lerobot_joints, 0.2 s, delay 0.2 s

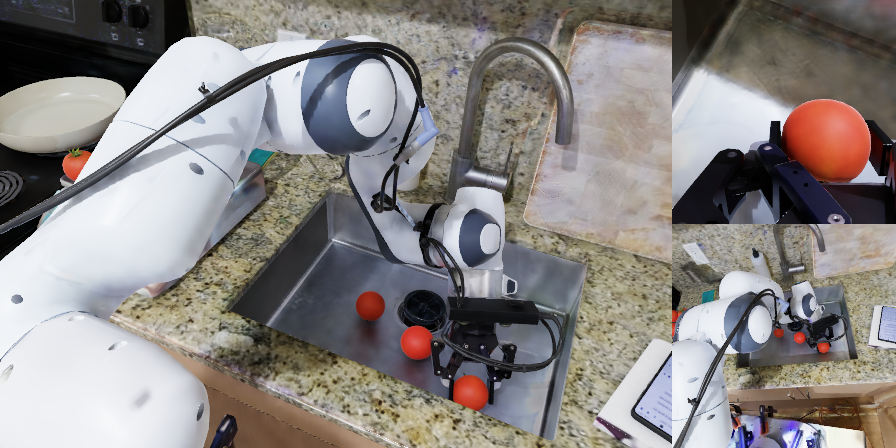R joints 4 58 -20 -97 -7 123 -34, 469 -221 25, -54 -30 -79, -49 87 0, 60. Camera -92 -307 825, 66 41 -63, 53 -85 0
{"j1.pos": 3.9, "j2.pos": 57.5, "j3.pos": -19.8, "j4.pos": -97.4, "j5.pos": -7.2, "j6.pos": 122.9, "j7.pos": -33.9, "grip.pos": 68}

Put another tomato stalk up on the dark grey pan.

{"j1.pos": 3.9, "j2.pos": 57.5, "j3.pos": -19.8, "j4.pos": -97.4, "j5.pos": -7.1, "j6.pos": 122.9, "j7.pos": -33.9, "grip.pos": 20}
